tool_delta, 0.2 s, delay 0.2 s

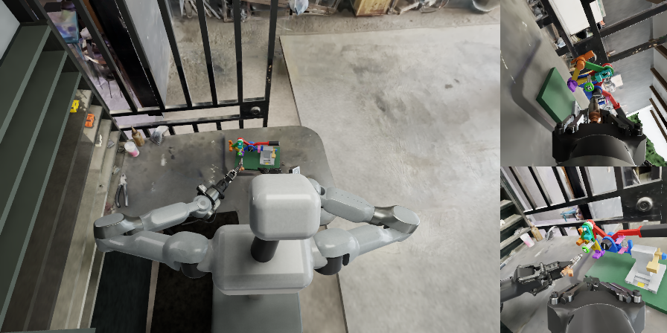R 40 1135 626, -64 49 60, 76 31 56, 0. L -53 1157 652, 55 17 82, 37 -93 -6, 24. Camera 1283, 0 87 49, 100 0 0

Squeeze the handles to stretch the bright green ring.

R525512497497490466500 L500500500500500500476
